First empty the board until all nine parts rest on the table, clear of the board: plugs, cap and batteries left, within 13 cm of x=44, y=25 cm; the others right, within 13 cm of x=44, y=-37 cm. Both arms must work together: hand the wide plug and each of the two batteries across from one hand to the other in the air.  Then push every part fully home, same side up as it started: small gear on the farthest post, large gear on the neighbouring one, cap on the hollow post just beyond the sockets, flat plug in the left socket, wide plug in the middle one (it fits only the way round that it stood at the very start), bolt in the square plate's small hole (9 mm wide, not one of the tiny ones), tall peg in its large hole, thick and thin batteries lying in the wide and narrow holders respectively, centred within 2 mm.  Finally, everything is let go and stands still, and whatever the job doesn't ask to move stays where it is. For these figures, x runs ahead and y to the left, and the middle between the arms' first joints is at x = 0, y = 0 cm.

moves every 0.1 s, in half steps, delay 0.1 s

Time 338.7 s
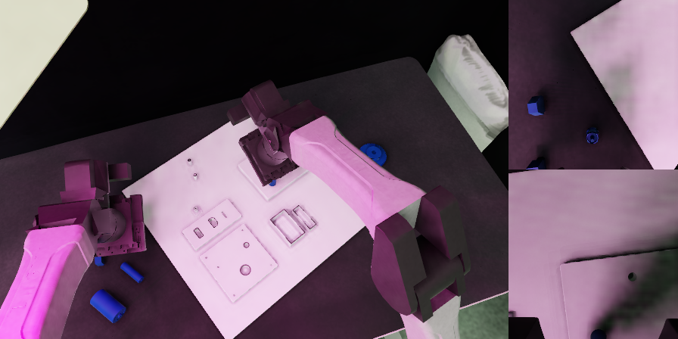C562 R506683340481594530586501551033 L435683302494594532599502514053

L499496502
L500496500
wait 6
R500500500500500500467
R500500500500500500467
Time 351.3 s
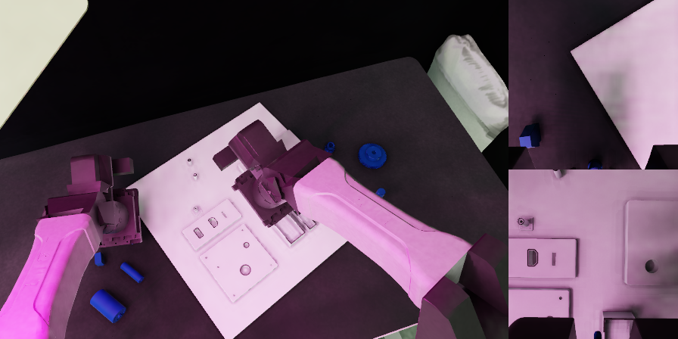C562 R501675313479595525575500566009 L434688308494594533599502514031

R444496458503480505492
R458512473503486505492
R477524492503494505492
R484532503503498505492
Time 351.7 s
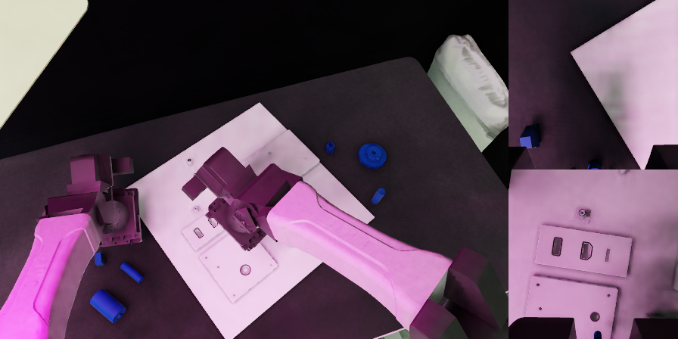C562 R494678305477595522568500573009 L434688308494594533599502514031

R488526511504500508492
R485518514504500508492
R485510514504500508492
R485502514504500508492
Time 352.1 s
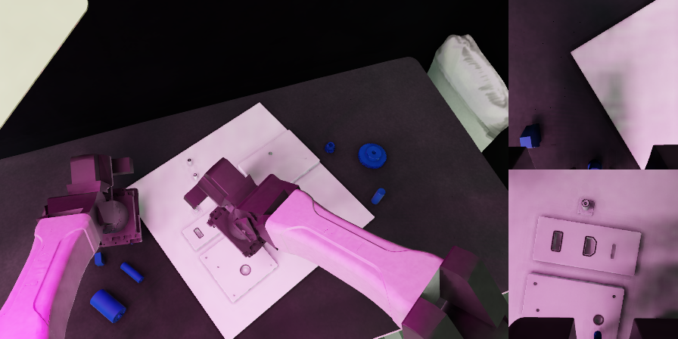C562 R494681304476595522568500573009 L434688308494594533599502514031

R485502512503500505492
R489502509
R491502509
R491500509
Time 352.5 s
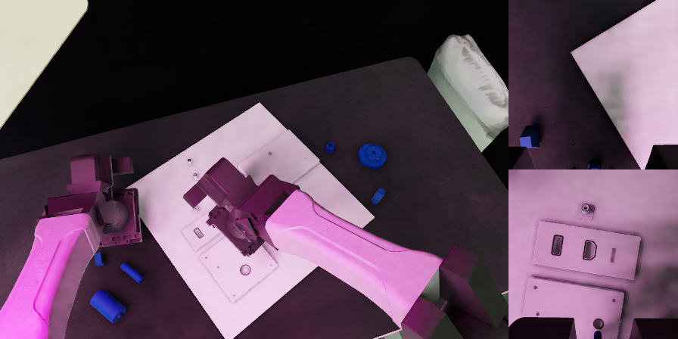C562 R494681305476594523568500573009 L434688308494594533599502514031

R491500509
R491500508
R492496506
R494492506
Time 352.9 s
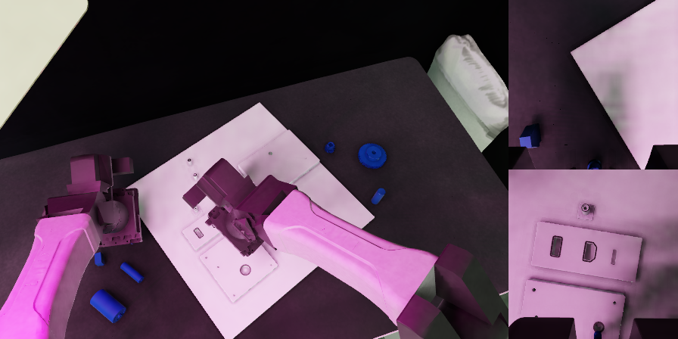C562 R493682305476594523568500573009 L434688308494594533599502514031

R494490506
R496492505
R499496504
hold
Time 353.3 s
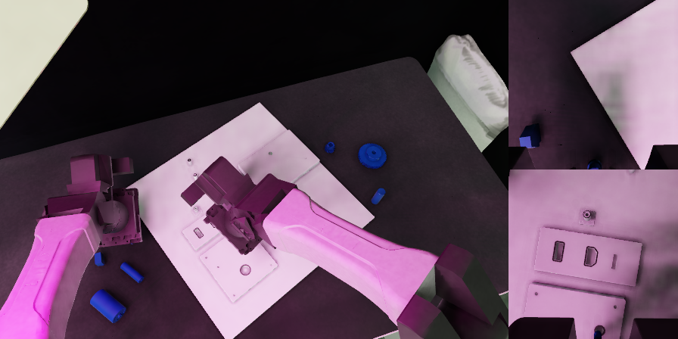C562 R492681306474594523568500574009 L434688308494594533599502514031

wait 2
R502500501500498500492
R503502499503494499492
R503502499503490497492
R504504499503488497492
R505504497503490497492
R505504497501492496492
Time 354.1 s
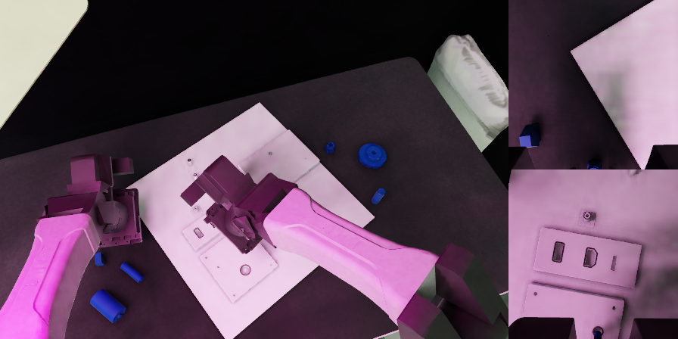C562 R492681306474594524566500575009 L434689308494594533599502514031

R506506496
R506506496
R504508495
R504508495
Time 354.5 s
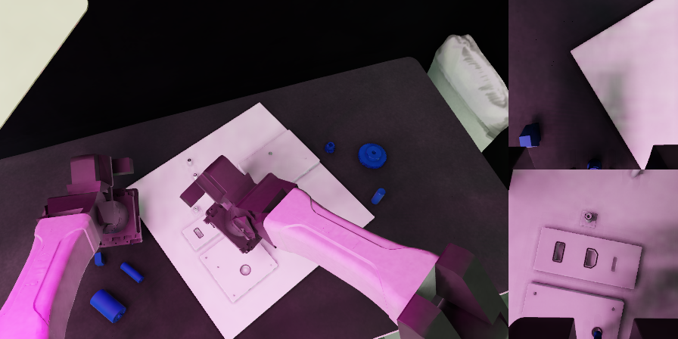C562 R492681307474594524565499576009 L434689308494594533599502514031

R504508495
R504510495
R504510495
R504510495
R504512495
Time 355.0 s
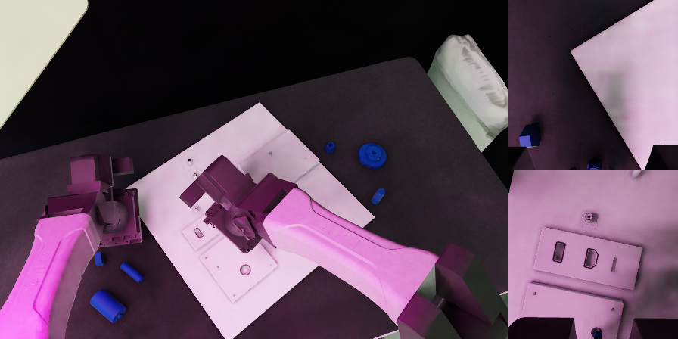C562 R492681307474593524564499577009 L434689308494594533599502514031

R504512495
R504510495
R503506499
hold
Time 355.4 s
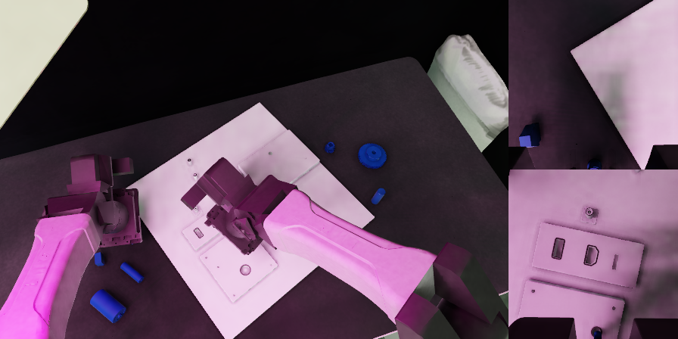C562 R493683306475594523564499577009 L434689308494594533599502514031

R500502500
hold
R500504500
hold
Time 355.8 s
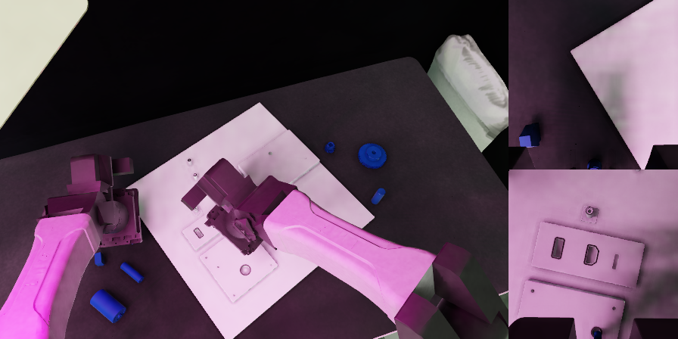C562 R493683306474594523564499577009 L434689308494594533599502514031

hold
R500504500
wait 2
R501504498
R501506498
R500506500
R500508500
R501510498
R500510500
R500510500
R500510500
R501510498
R501510498
R500510500
R502510501
R502510501
R501510498
R501510498
R501510498
R500508500
R501510498
R501496498
R501482498
R503474499
R503466499
R503468499
R500470500
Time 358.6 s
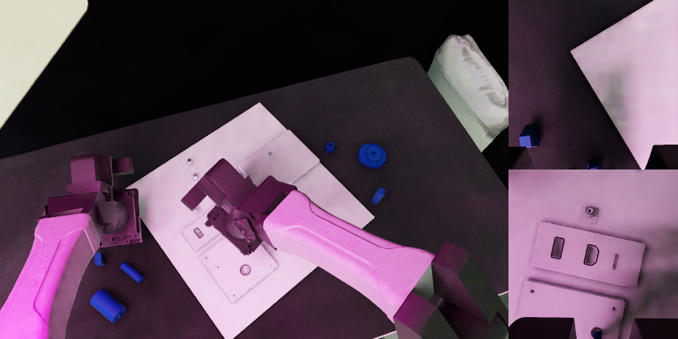C562 R493683306475594522564499577009 L434689308494594533599502514031

R497476501
R497480503
R495484503
R496488505
R494486504
R496486505
R495486503
R495486503
R495486503
R496486505
R496488505
R496486505
R495488503
R495488503
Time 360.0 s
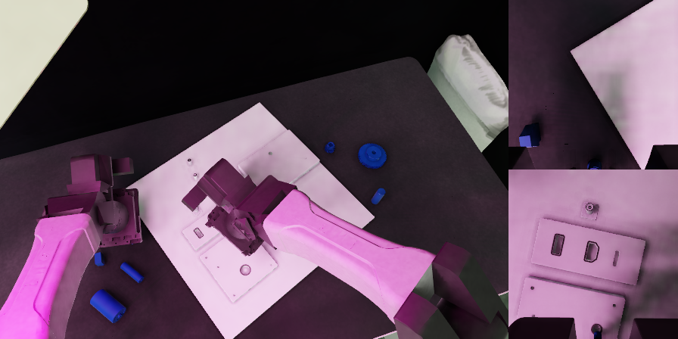C562 R493683306475594522564499577009 L434689308494594533599502514031

R497490501
R499492502
R502494501
R501494498
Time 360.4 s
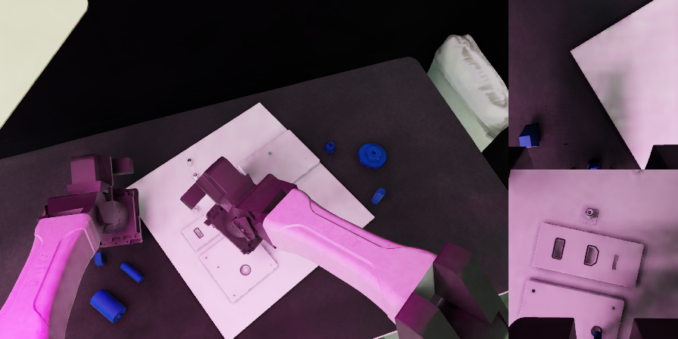C562 R493682306474594523564499577009 L434689308494594533599502514031

R501496496
R503498499
R502498501
hold
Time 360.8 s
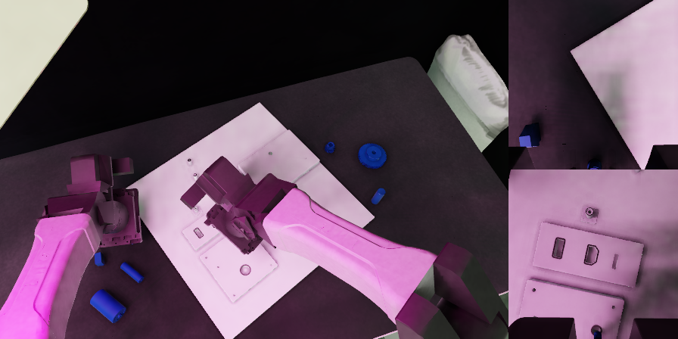C562 R493682306475594523564499577009 L434689308494594533599502514031

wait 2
R500500500
R500502500500502500492
R498502499
R498502499499504502492
hold
R498504499
R498504499
R498506499
R500506500
